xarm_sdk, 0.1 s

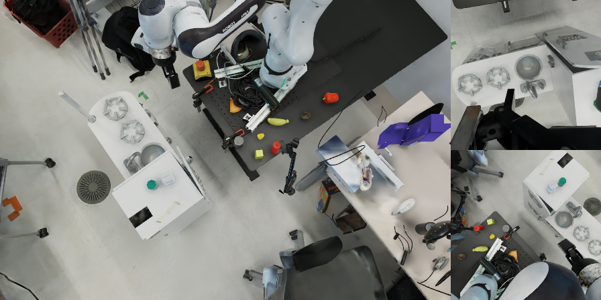R 448 -73 951, 9 9 -99, 11 99 10, 87. Camera 535 456 2027, -11 -18 -98, -85 53 -1
arm.set_servo_cartesian([448.1, -73.4, 951.5, 174.4, 4.8, 173.2])
arm.set_gripper_position(846)

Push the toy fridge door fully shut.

arm.set_servo_cartesian([448.7, -68.7, 943.9, 174.5, 4.8, 173.7])
arm.set_gripper_position(462)
